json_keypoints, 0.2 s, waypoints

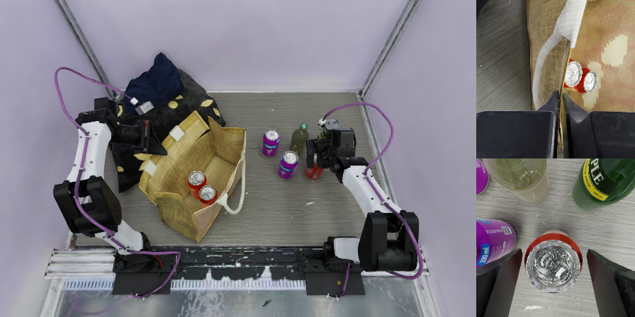R 337 -292 108, 70 9 -71, 13 -99 0, 78. L 307 242 210, 27 -75 -60, -42 -66 63, 4. Camera -175 -2 971, 51 0 -86, 0 -100 0
{"right": {"points": [252.9, -302.3, 192.3, 330.8, -243.0, 107.4, 343.5, -340.2, 107.7]}, "left": {"points": [274.2, 332.1, 282.0, 301.8, 234.3, 217.1, 311.8, 250.0, 202.0]}}

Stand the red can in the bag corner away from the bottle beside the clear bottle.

{"right": {"points": [251.0, -300.2, 225.2, 327.8, -241.0, 139.1, 340.3, -338.4, 139.2]}, "left": {"points": [274.3, 332.1, 282.1, 302.6, 235.6, 215.9, 310.9, 248.7, 203.3]}}
